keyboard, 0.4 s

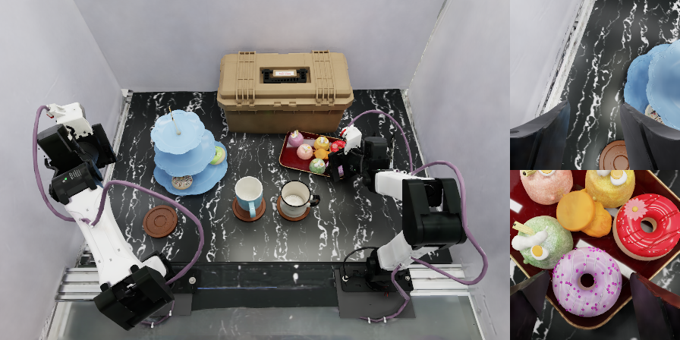R 256 904 555, -42 58 70, 86 1 51, 79. L -427 662 458, -27 48 84, 95 -1 31, 49. Camera 947, -2 86 51, 100 3 0

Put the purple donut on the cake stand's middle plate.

-
